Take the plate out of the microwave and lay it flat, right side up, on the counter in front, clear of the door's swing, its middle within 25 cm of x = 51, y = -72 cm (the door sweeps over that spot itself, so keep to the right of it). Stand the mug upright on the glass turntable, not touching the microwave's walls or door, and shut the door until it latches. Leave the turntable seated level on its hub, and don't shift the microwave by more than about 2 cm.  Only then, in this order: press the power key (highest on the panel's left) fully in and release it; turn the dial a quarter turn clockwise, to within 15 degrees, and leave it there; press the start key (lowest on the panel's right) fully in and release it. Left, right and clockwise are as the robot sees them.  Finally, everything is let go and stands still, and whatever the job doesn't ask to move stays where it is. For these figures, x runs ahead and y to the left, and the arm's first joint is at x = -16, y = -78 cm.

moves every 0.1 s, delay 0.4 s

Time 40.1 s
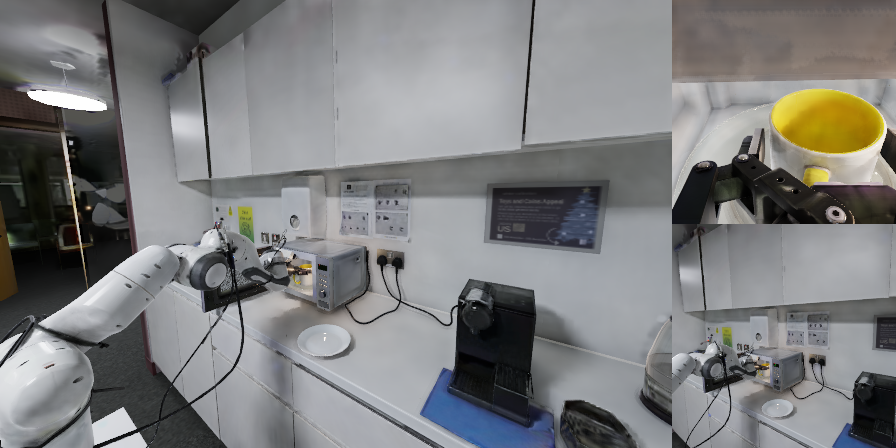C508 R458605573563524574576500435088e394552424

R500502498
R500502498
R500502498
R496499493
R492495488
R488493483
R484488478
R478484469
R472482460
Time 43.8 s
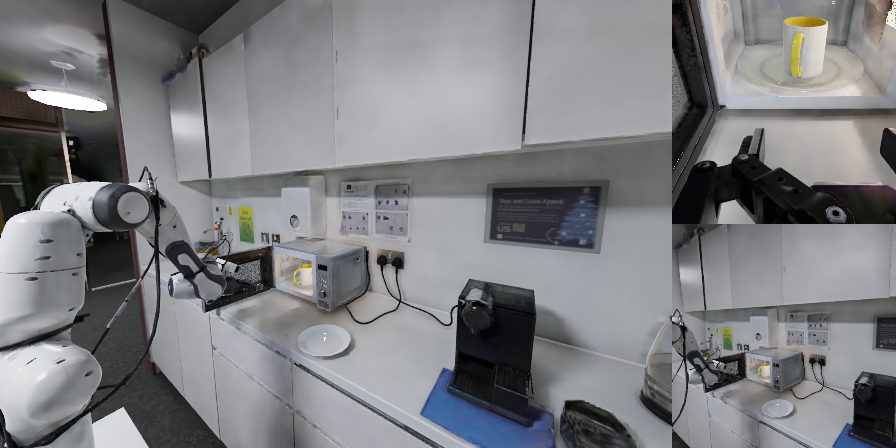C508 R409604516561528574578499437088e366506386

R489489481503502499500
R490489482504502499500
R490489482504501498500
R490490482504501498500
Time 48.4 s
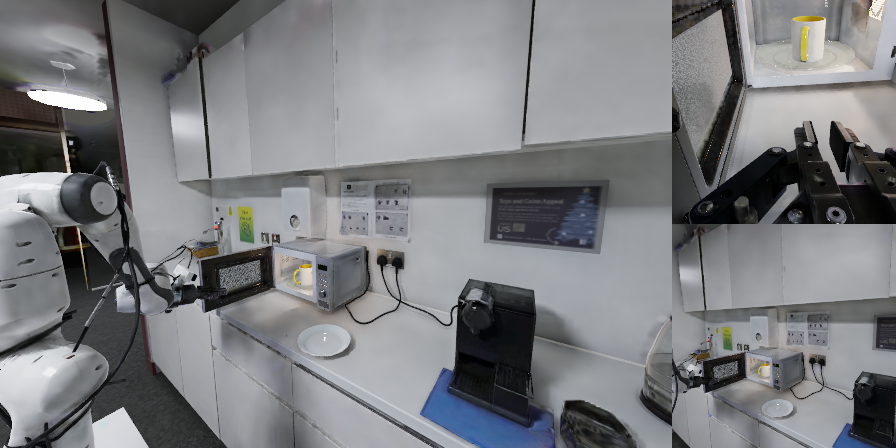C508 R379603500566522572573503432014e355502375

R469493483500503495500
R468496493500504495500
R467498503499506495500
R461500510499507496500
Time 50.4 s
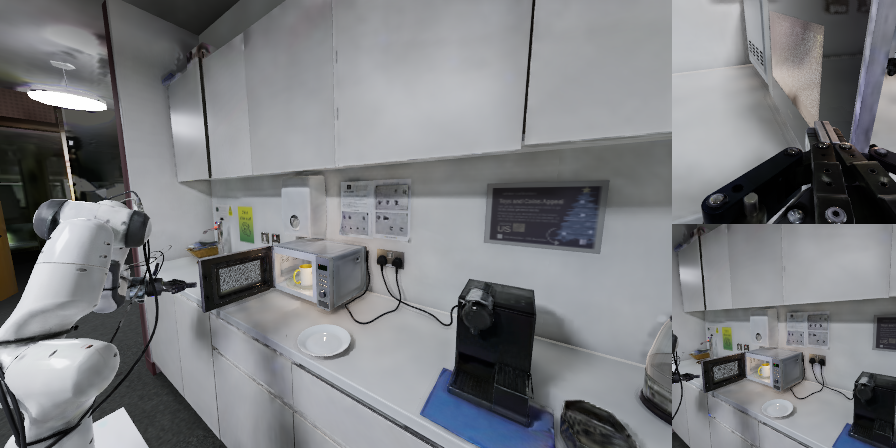C508 R343602517583516553554503416000e348519407

R528495482498496497500
R534493474499496497500
R529490475500496497500
R532488473501496498500
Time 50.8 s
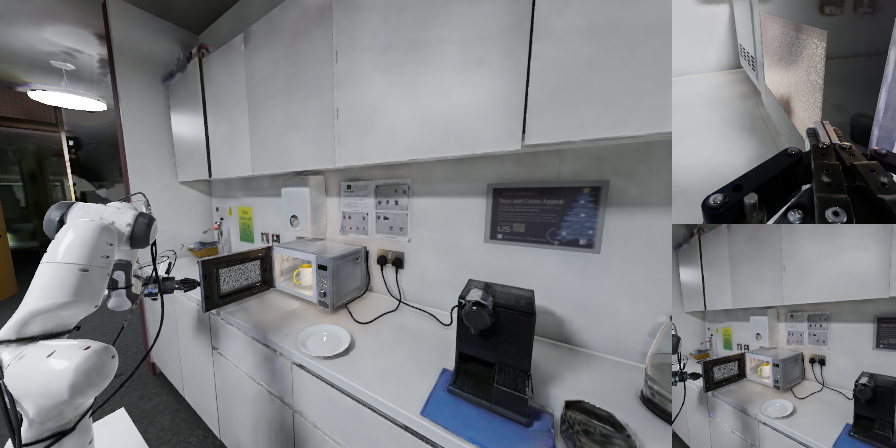C508 R352603521585516551551502414000e351519408

R534489471501496498500
R538489469501496498500
R543490468501496498500
R546490469501496498500
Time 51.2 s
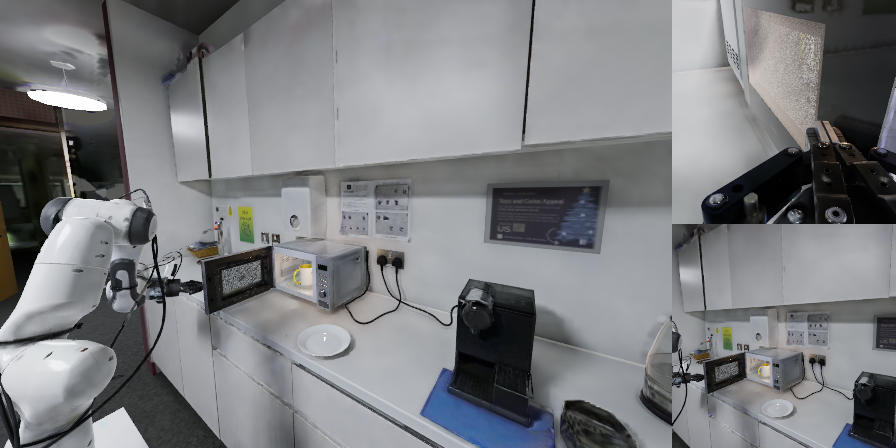C508 R361604515585516551551500414000e353516404

R547490470501496498500
R536490475501496499500
R536490477501496499500
R537490479501496499500
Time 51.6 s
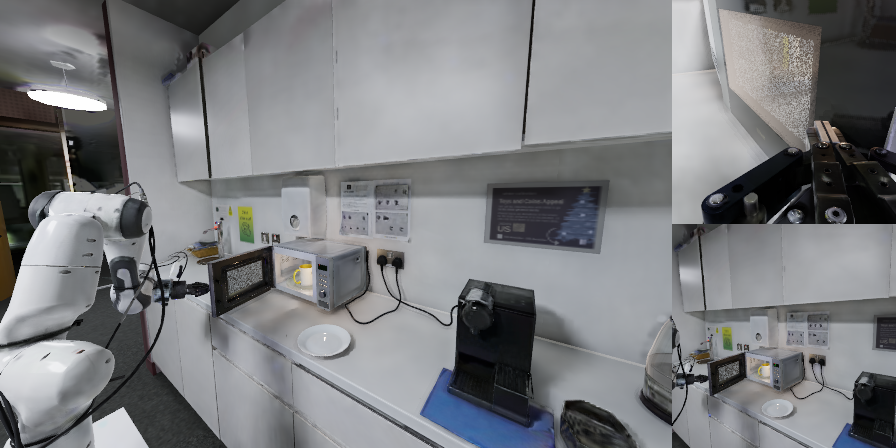C508 R372604509585516551552500414000e355511397

R543491479501496499500
R535492482501497499500
R537492483
R538492485
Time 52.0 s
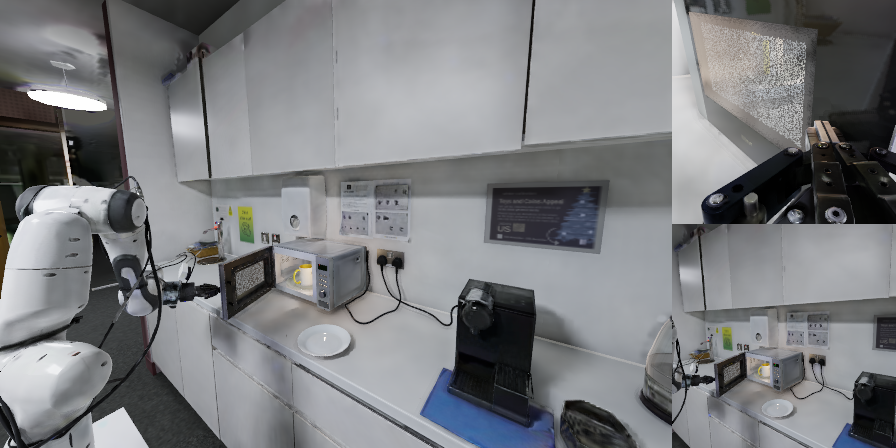C508 R382603504584515552552500415000e357508392

R543493486500497499500
R535493487
R537494489
R538494492
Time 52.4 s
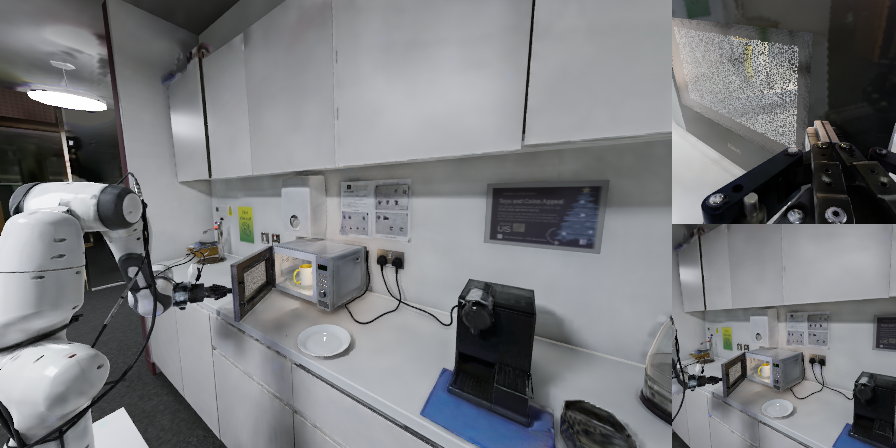C508 R394603501584515552552500415000e358506387

R543494493500497500500
R534494493
R536494496
R536494500
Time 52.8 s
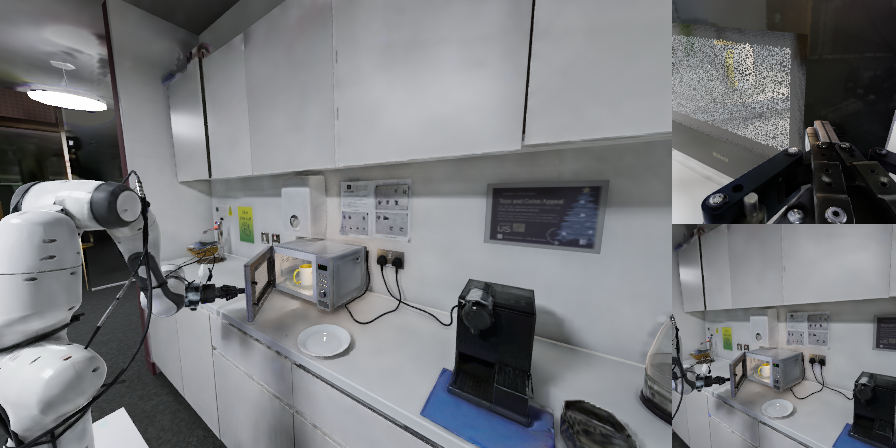C508 R406603499584514552552500415000e361505385

R541494503
R533495504
R535496508
R536499512
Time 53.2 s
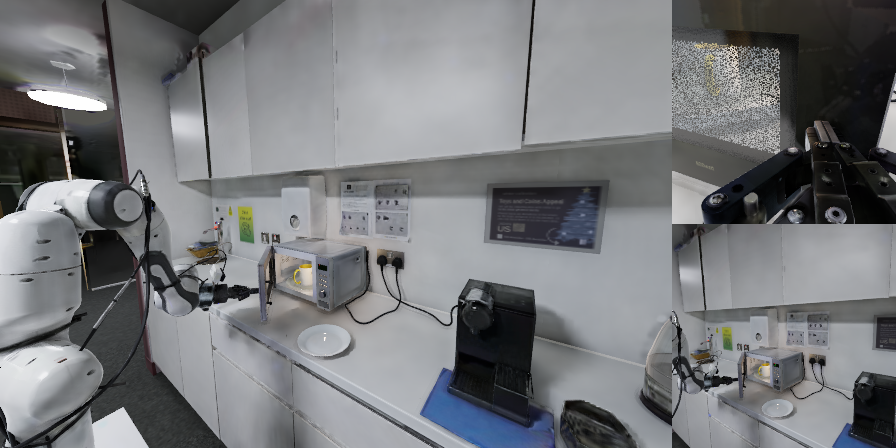C508 R418603499584514552553499415000e364505385

R541501516
R534503514
R535504518
R536504522
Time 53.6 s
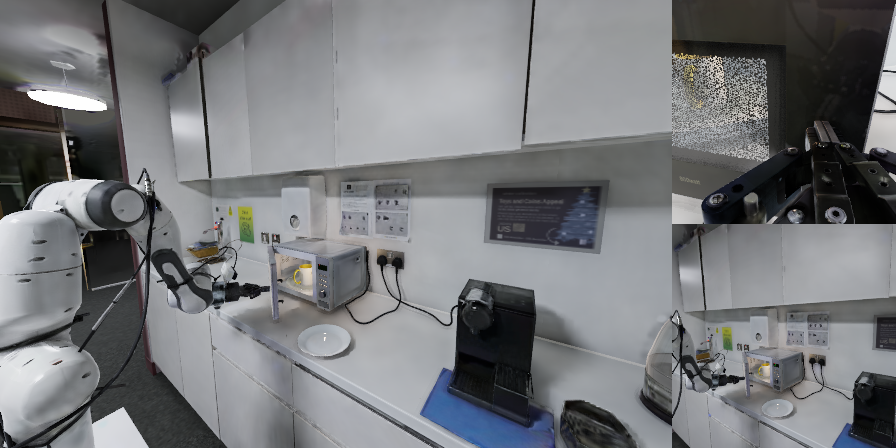C508 R430600500584513552553500415000e367505385

R539503526
R531503521
R532504524
R533504527
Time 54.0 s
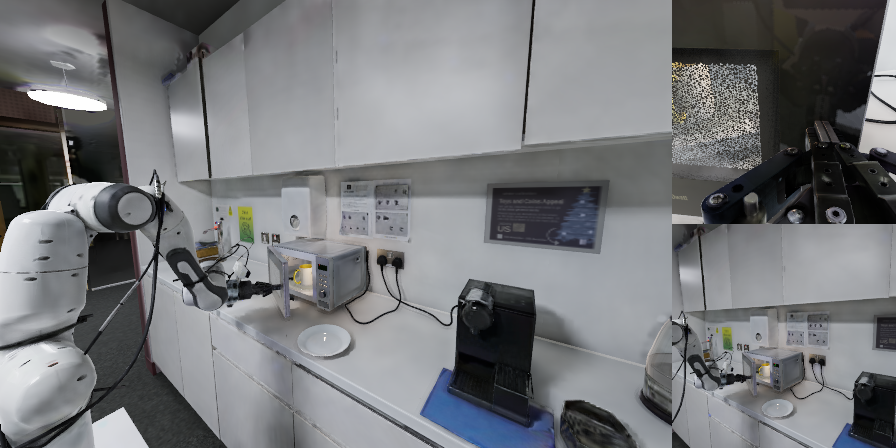C508 R441600503584513552553500415000e371507388

R528503525
R531503528
R532503531498497500500
R530503531498497500500
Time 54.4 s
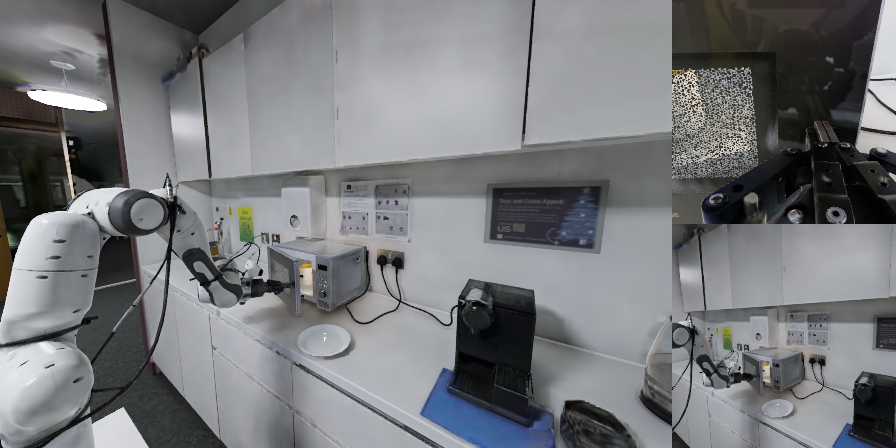C508 R451600509584514552553501415000e376510393

R528503530497497499500
R523503528497497499500
R519502526497497499500
R514502522497497499500
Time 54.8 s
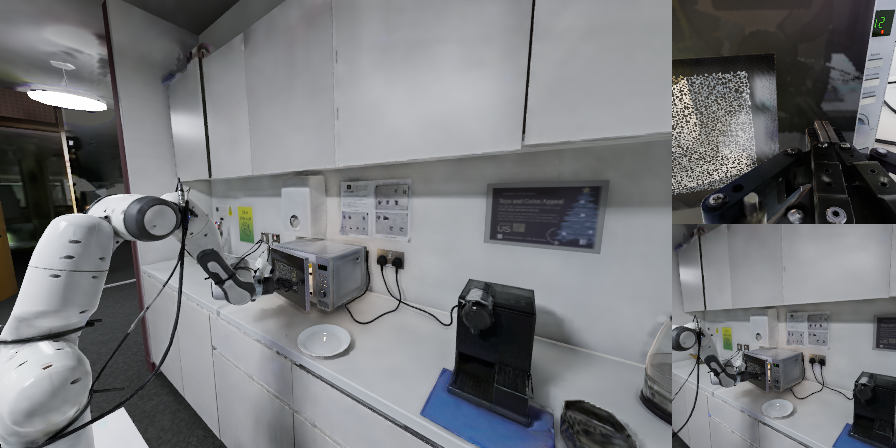C508 R459601515584514552553502415000e380514397

R511501519497497499500
R510501518497497499500
R510501518497497499500
R510501519497497499500
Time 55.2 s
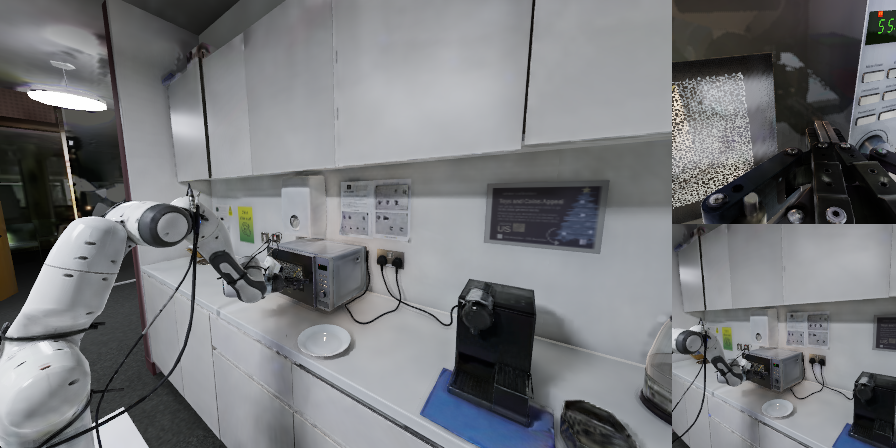C508 R466601520584514552552503415000e384518401

R511501519497497499500
R511501519497497499500
R500500500500500500500
hold
